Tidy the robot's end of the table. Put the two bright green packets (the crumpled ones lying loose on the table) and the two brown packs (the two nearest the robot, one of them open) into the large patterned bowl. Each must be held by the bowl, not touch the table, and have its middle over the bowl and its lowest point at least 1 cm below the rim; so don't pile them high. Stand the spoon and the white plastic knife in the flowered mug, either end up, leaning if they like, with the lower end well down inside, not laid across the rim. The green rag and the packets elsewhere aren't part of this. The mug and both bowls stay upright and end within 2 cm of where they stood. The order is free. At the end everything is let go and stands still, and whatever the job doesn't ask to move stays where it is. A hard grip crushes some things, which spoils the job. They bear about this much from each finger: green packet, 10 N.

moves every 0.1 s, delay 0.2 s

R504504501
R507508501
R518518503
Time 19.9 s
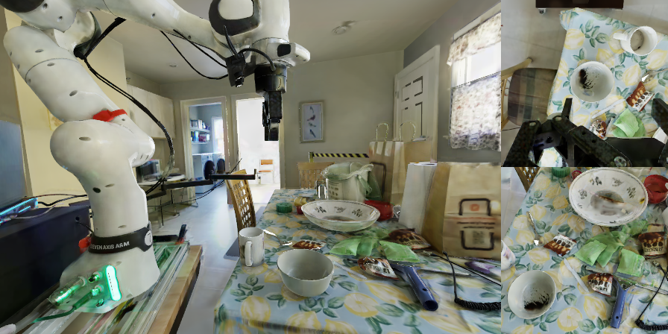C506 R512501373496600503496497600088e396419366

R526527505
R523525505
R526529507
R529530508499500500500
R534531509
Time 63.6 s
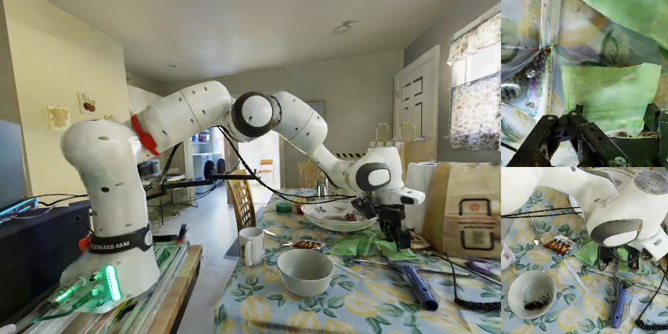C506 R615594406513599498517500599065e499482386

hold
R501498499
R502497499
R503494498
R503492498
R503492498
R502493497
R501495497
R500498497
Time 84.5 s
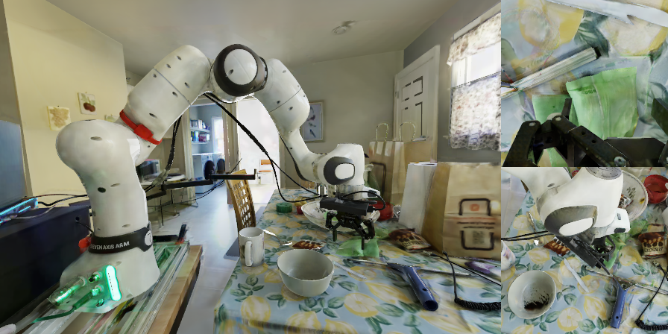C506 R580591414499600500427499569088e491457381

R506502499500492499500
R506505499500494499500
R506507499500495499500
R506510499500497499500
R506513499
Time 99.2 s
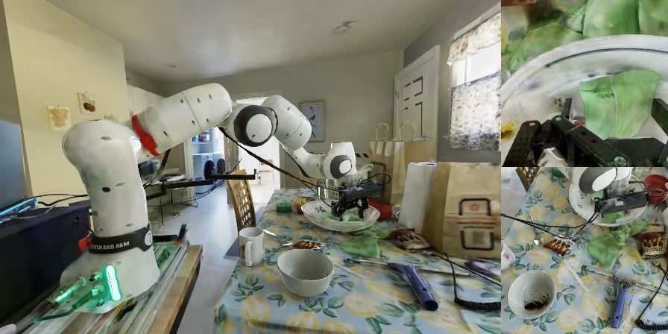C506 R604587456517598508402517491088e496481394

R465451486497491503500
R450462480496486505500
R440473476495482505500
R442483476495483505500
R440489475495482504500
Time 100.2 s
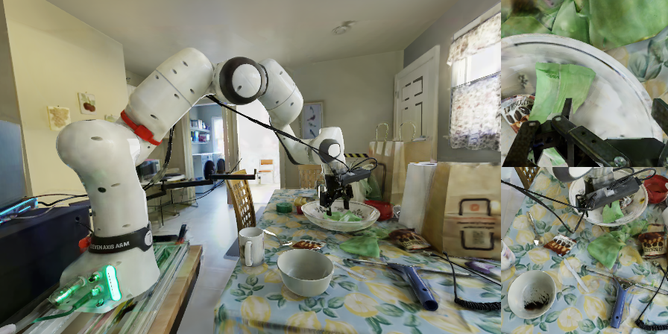C506 R583574447511599505409512460088e489456385

R445490477497481502500
R444492477497480502500
R448493479497482502500
R449497478497481502500
R449500478497480502500
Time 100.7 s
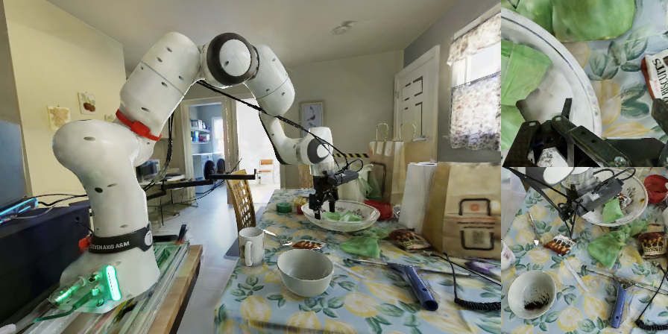C506 R568575441506600503420507441088e484447380

R454501480498482502500
R455504481498482502500
R458504482498483502500
R461504484498484501500
R469501487499487501500
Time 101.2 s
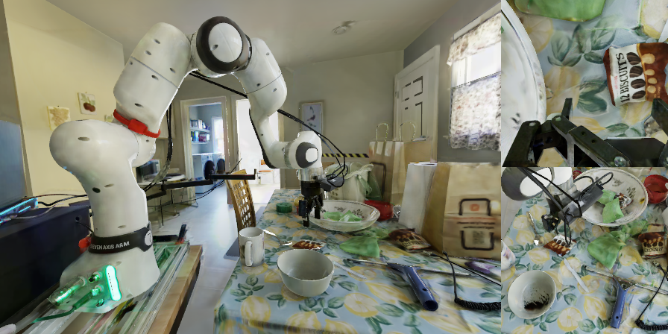C506 R553580435502600501434502425088e480442377

R475501490499489500500
R481500492500491500500
R484501493500493500500
R487500494500494500500
R489500495500495500500
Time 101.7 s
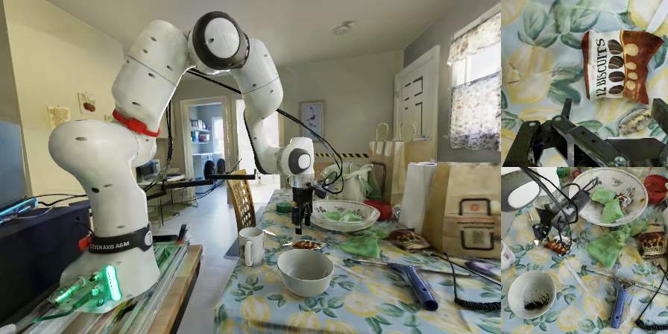C506 R545585431500600500444500417088e480441375

R491498497500496499500
R494499498500497499500
R495501498
R496503498
R497503499
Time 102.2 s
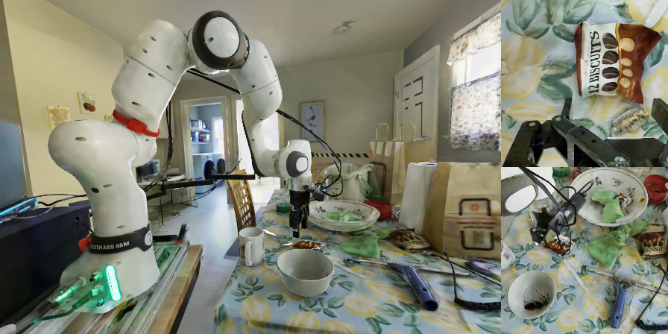C506 R543586431500600499446499416088e480441375

R497501500
R498500501
R498498501
R498497501
R498497501
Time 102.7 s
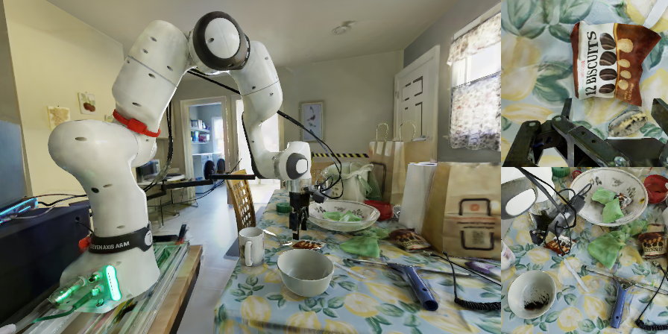C506 R542588430500600500447499415088e480441375

R498497501
R498497501
R499497500
R499497500
R499497499
R499497499
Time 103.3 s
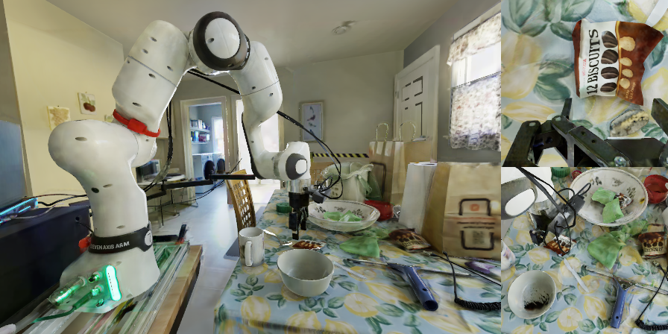C506 R542588431500600500447500415088e480441375

R500497498
R500498499
hold
hold
hold
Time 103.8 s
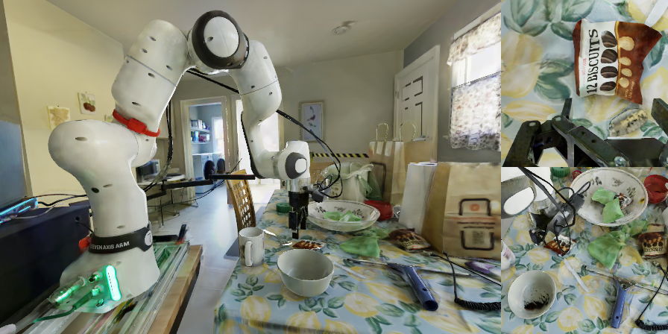C506 R542587430501600500448500415088e480441375

hold
R500504500
R501507500
R502514501
R502519502
R502520504
R502522505
R503521505
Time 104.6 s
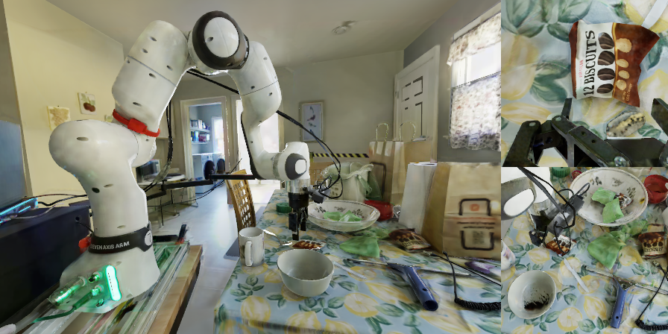C506 R542589429501600499448499414088e480441376

R504520506
R505519506
R505517506
R506517506
R506517506
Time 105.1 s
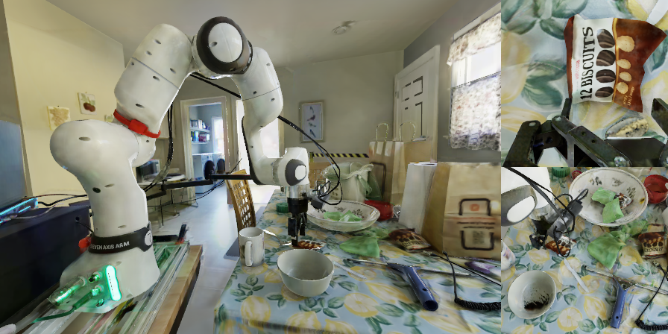C506 R541593429500600499449499414088e482443377

R506515506
R506513506
R506511506
R506510506
R505509506
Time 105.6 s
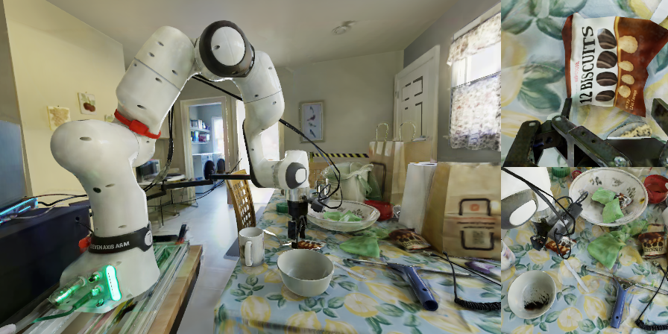C506 R541595429501600499448499414088e483445377

R503507504
R502504502
hold
hold
R499497500
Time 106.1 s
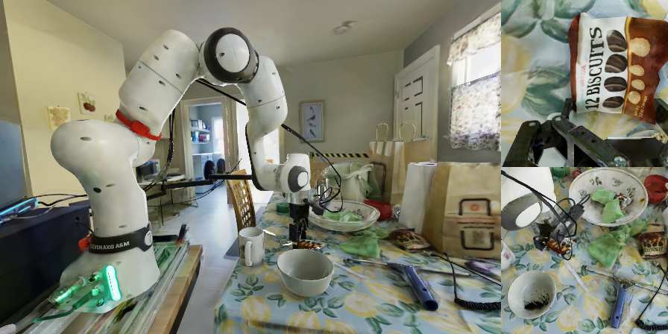C506 R542598431500600500447500415088e485447377

R499497499
R499497499
R499497499
R499497499
R499497499
R499498499
R499497499
R499497499500500500482
R498497499500500500482
R498497499500501500486
R496500498500501501492
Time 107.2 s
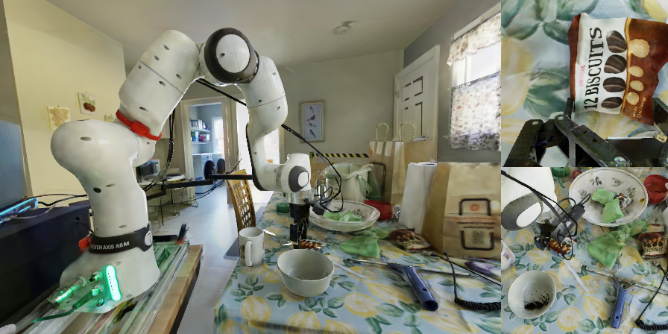C506 R543597431501600500447501415079e485448377

R496500498500501501492
R497499499500500501492
R497495498
R496491498
R495478497
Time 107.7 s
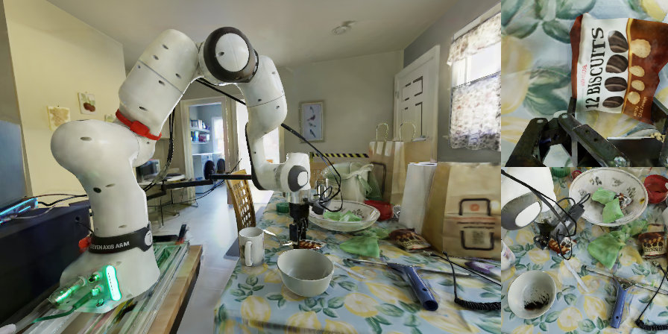C506 R542597431501600500447500415079e484446377

R493467496
R494458496
R494453495
R495460496
R495469496
